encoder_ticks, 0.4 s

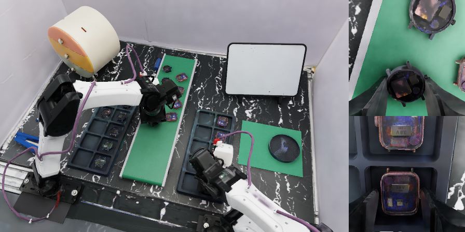R joints 49 49 21 -42 21 45, 130 -215 23, 50 0 -87, 1 -100 1, 44. L joints -46 117 89 -52 -28 -65, 319 43 48, 45 21 -87, 39 -92 -2, 36. Camera -192 -159 888, 54 13 -83, 23 -97 0
2608,2607,2292,1566,2291,2560,44,1527,3374,3056,1459,1735,1304,36

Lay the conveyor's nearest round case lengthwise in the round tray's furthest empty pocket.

2600,2581,2367,1484,2280,2542,44,1527,3366,3057,1453,1735,1303,23
